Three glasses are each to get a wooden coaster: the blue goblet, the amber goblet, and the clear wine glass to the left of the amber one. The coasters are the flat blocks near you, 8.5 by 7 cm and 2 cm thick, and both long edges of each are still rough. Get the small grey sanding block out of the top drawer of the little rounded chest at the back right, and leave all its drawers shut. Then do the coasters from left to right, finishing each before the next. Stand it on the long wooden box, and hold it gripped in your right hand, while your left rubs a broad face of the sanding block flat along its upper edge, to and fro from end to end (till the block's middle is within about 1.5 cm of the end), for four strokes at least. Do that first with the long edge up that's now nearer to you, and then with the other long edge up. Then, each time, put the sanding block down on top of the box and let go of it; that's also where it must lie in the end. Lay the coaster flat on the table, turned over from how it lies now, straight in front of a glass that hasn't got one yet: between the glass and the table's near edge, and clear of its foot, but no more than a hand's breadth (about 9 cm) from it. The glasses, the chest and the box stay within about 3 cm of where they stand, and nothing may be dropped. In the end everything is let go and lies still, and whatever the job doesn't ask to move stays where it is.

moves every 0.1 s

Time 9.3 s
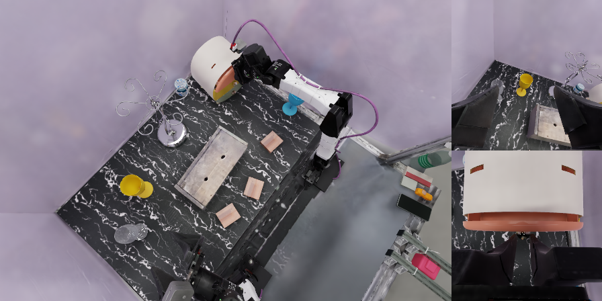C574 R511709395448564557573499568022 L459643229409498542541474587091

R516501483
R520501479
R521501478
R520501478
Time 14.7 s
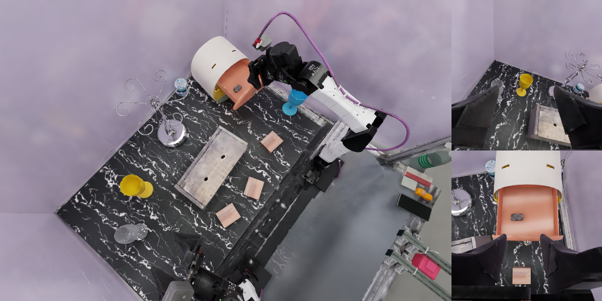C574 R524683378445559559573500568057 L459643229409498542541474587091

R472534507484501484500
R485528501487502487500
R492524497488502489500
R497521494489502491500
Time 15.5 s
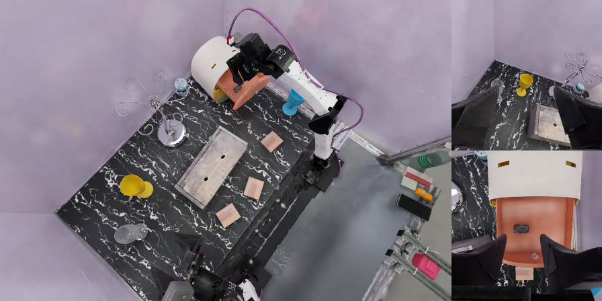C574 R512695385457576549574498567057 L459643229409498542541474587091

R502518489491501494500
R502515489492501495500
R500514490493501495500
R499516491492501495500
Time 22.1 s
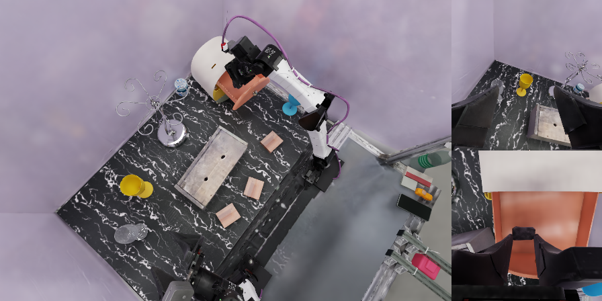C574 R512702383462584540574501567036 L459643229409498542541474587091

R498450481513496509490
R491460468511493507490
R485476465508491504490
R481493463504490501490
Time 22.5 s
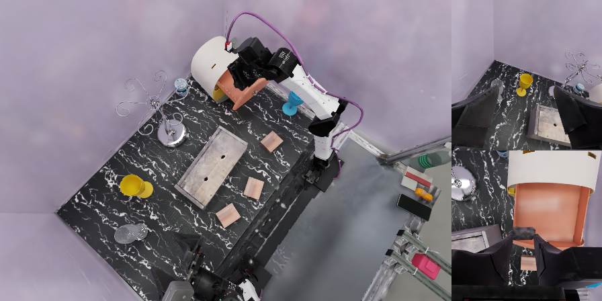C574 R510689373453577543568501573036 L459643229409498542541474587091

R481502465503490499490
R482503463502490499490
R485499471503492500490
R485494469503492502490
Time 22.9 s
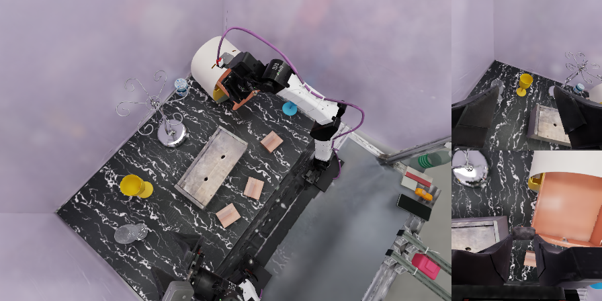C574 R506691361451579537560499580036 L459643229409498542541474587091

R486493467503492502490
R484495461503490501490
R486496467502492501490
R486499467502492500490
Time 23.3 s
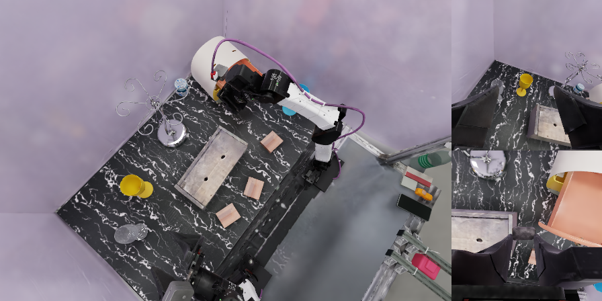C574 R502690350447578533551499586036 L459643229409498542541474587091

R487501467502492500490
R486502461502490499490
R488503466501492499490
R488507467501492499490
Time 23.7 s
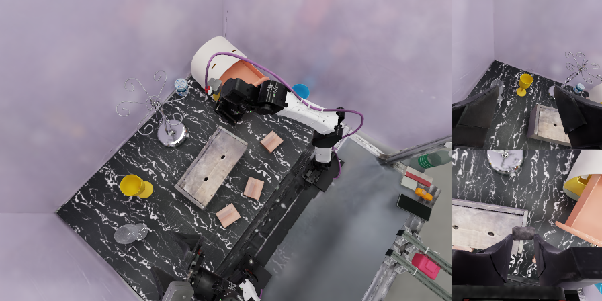C574 R498690338444578526541499591036 L459643229409498542541474587091

R489511468501492499490
R487515463501490498490
R486512467501491500490
R484508467502491502490
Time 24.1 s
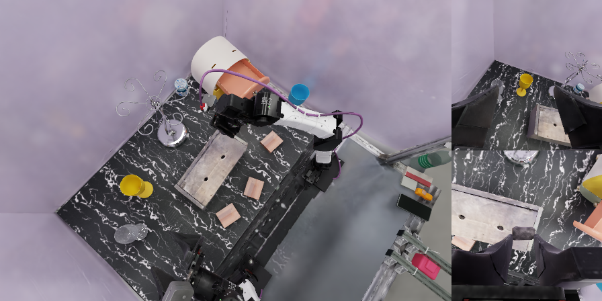C574 R496695327445581520532498595036 L459643229409498542541474587091

R482510467501491502490
R481512461501489502490
R482509467501491502490
R481513465501491502490
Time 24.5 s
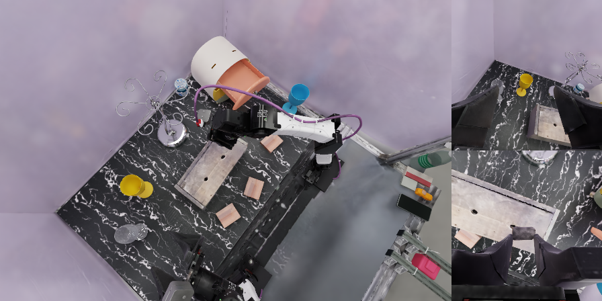C574 R493697318443581516524498597036 L459643229409498542541474587091

R481516465500490501490
R478521459500489500490
R480520465500490499490
R478524463500490498490
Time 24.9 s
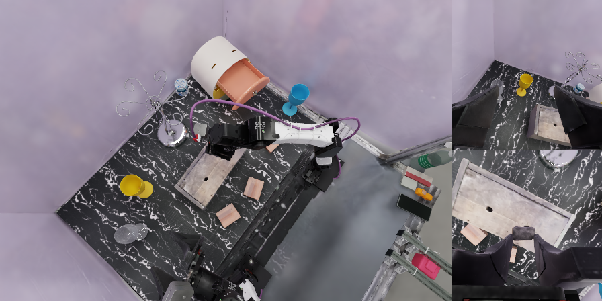C574 R491700306442581510513498599036 L459643229409498542541474587091

R477526462499489498490
R475525457499488499490
R477518461499489501490
R477515460499489502490
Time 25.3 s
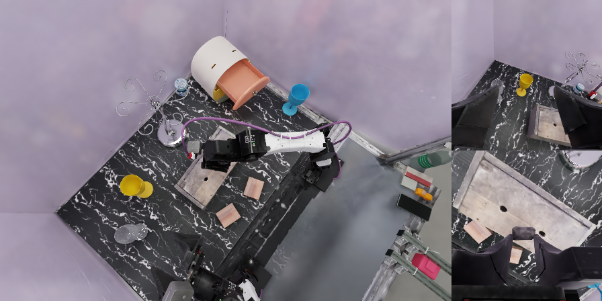C574 R487706296444583504503497600036 L459643229409498542541474587091

R477515459499489502490
R475518455499488501490
R478518460499490501490
R480522462499490499490
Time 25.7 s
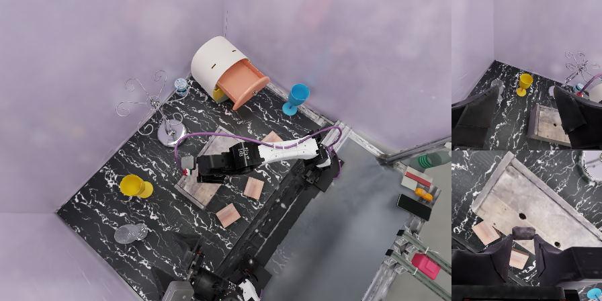C574 R483709285444583498493498600036 L459643229409498542541474587091

R484523467499491498490
R483521470499492498490
R488521474499493497490
R493524480500495495490
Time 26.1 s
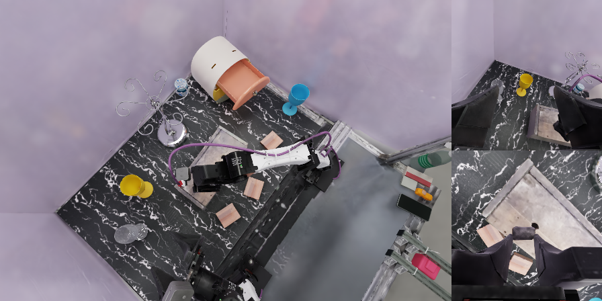C574 R479712279444582494487498599036 L459643229409498542541474587091

R497525487500496493490
R497524491501497493490
R498524492500498493490
R499524493501498494490
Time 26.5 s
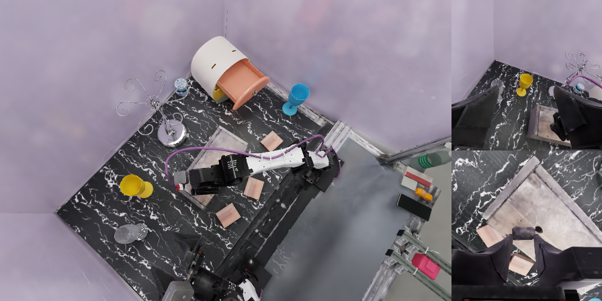C574 R478716277447584493485499599036 L459643229409498542541474587091

R500521493500498494490
R499520493500498495490
R499522493500498494490
R499522493501498494490
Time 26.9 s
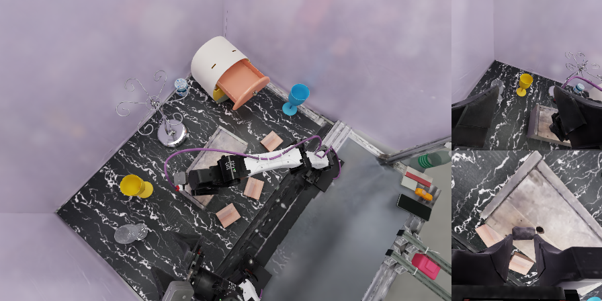C574 R478719277450586493485499599036 L459643229409498542541474587091

R499519494501499495490
R499516494500499496490
R500514494500499497490
R500512494
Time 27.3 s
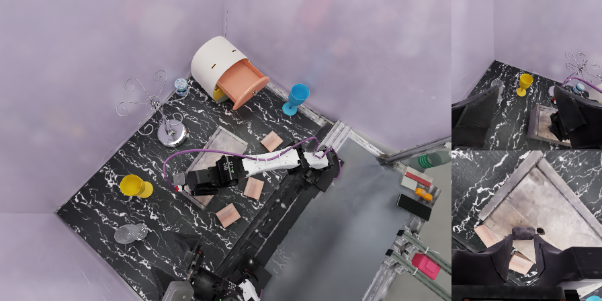C574 R478720277451587494485499599036 L459643229409498542541474587091

R499512494
R499513494
R499512494
R499512495
R499510496
R499505498
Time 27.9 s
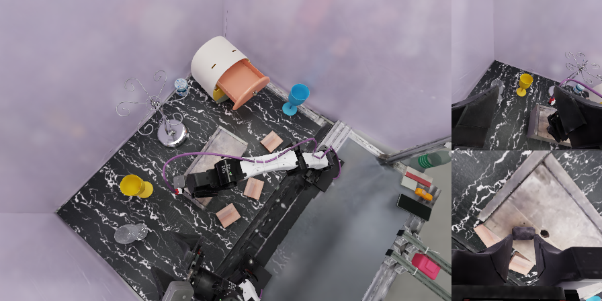C574 R479723275454588493484499599036 L459643229409498542541474587091

R498501500
R498499500
R498498500
hold
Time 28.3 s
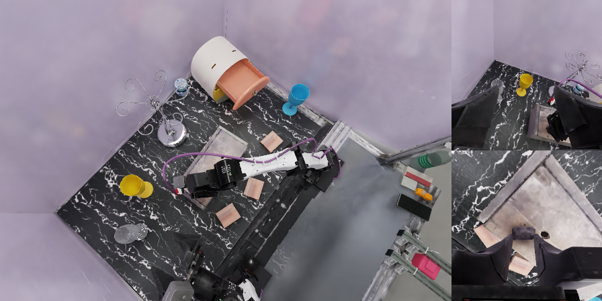C574 R478723275453588493483499599036 L459643229409498542541474587091

hold
hold
R500499501500500500522
R500499501500500500522
R500499501500500500521
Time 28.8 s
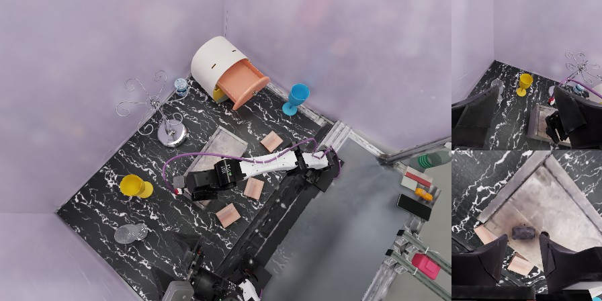C574 R478723275453588493483499599055 L459643229409498542541474587091

hold
hold
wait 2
R500492501500502503500
R500486501500503505500
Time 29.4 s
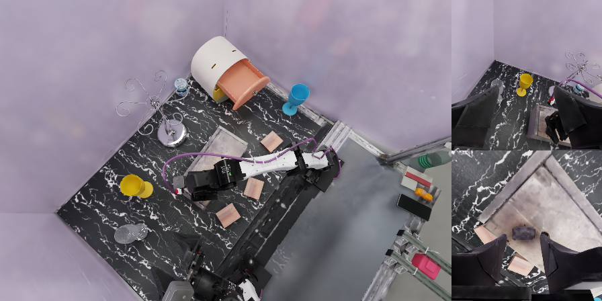C574 R478724275453588493483499599057 L459643229409498542541474587091

R502472504501507510500
R505455507501511515500
R512448519501515518500
R517448530501517520500
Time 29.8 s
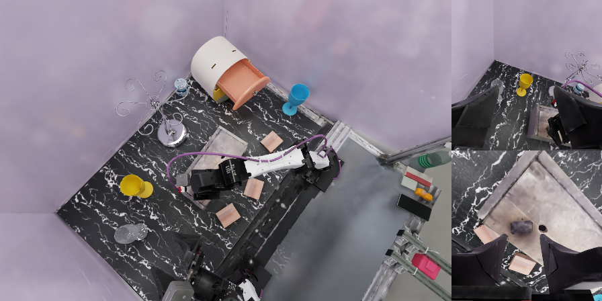C574 R481720277449586497490497599057 L459643229409498542541474587091

R516458533501516518500
R514468538502516516493
R512477541502517515493
R517487548502517512494
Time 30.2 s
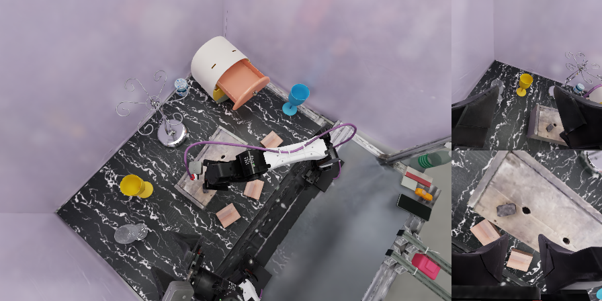C574 R488714285441581504501495600051 L459643229409498542541474587091

R514487539502515510500
R513481538502514512500
R514480538502514513500
R523486544502515511500
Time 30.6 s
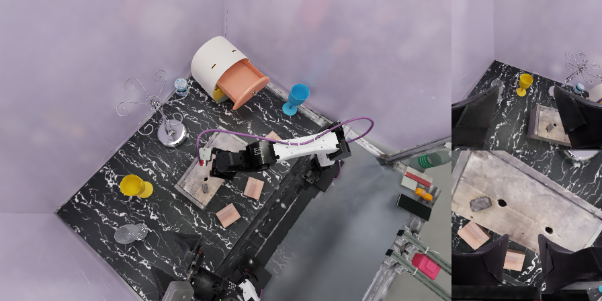C574 R493714294438578511510494599050 L459643229409498542541474587091

R519486536502513509500
R517483539502514511500
R518485539503514511500
R525491544503515509500
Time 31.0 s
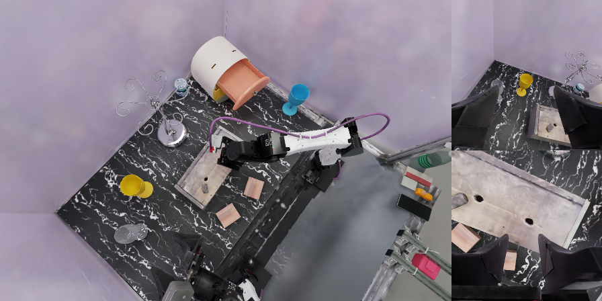C574 R500713305436575519521493598050 L459643229409498542541474587091

R520490536503513508500
R519487539503514510500
R520489539503514510500
R527493544503515509500
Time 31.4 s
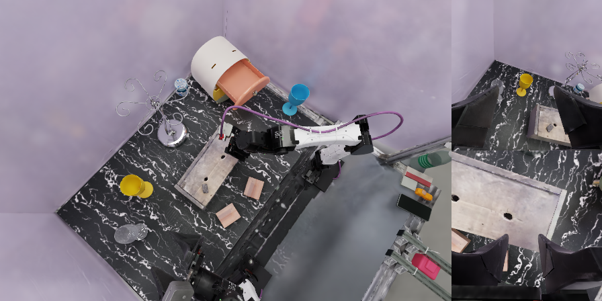C574 R507712315435571526531493595050 L459643229409498542541474587091

R521491536503513508500
R521489538503513509500 L502503501499501500500
R521491538503513509500 L503505501498503500500
R527495543503514508500 L505508502498504500500
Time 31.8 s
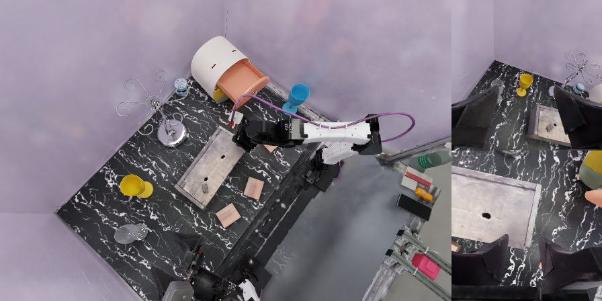C574 R513711326435568534541494591050 L459643229410498543542474587091

R523494536503512507500 L503510504497504500500
R522492535504512508500 L509515506495508500500
R522493535504511507500 L513518506493512502500
R527496541504513507500 L517522507492515502500
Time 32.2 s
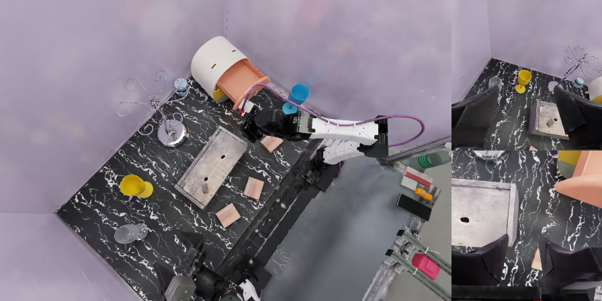C574 R520710336436565542552496586050 L461647230412500548546477585091

R523495535504511506500 L514518506493513502500
R522495533504510507500 L515518507492514502500
R522495532504509506500 L516522509491515502500
R526497538504510506500 L518528510489517502500
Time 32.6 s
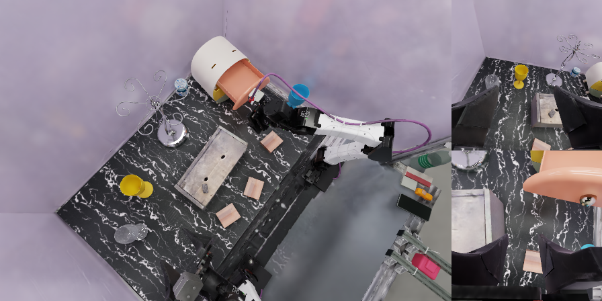C574 R526710345438562549560496580050 L464650231417501556555481581091

R522497532504508506500 L516524508491514502500
R520496531504507506500 L518522508491516502500
R519496531504507506500 L519525509491517502500
R521496536504508506500 L520529509490518502500
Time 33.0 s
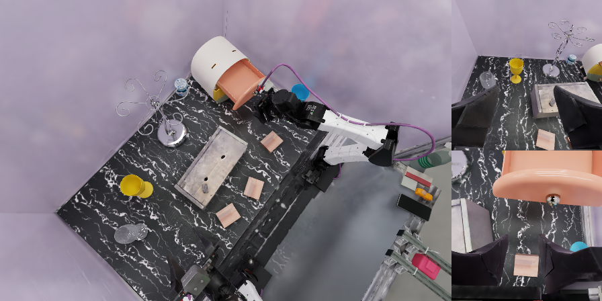C574 R533710357442559557569498572050 L469658233426505567566488574091

R513496541504508506500 L525535511487522502500
R501496540504505505500 L529538512486525503500
R484496537504502504500 L532541513485527504500
R473497537503500503500 L534544514485529504500
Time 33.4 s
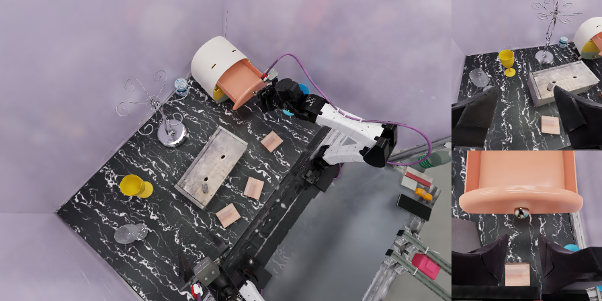C574 R535712369447558562575499566050 L476667234440511579579498561091

R467491535503499503500 L535545514484530503500
R468485535503499504500 L535544513485529503500
R471483533503499503500 L536544512485529504500
R473485533502499502500 L537545511485530504500
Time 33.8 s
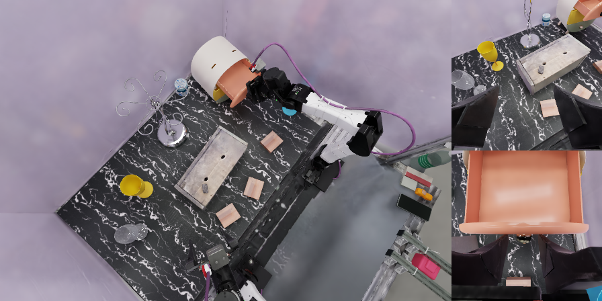C574 R525711379446558561574499567050 L484679238459521589591507540091

R474488531 L537544510485530504500
R476492530500499500500 L538544510486530503500
R478495528499499498500 L538545509486530503500
R479495528 L537546509486530503500
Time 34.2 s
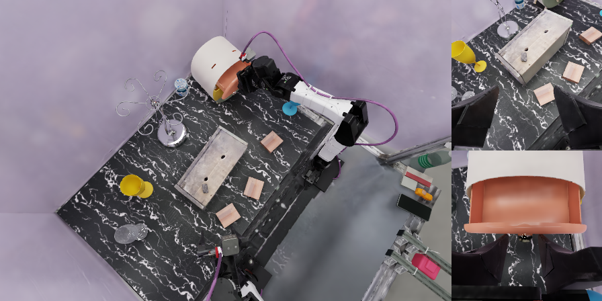C574 R517710387446559560574500567050 L491689240479531593598513517091

R480496527499500497500 L536546508486529503500
R481497526498500497500 L535545508486528502500
R487497520498500497500 L534546507485528502500
R492498515 L533546506485528502500
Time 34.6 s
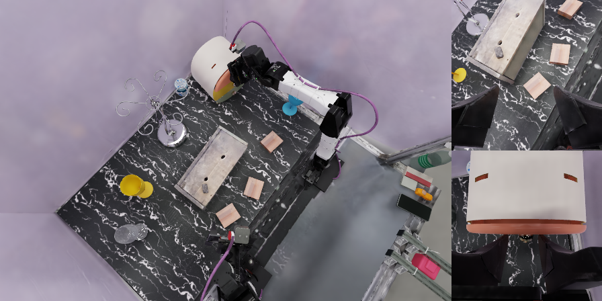C574 R509709396447561559574500567050 L502702244505545589598517486091

R500500507 L527547504486527502500
R503499503 L522548503486527502500
R503498502 L514549502487527502500
R503498503 L509549502488529502500
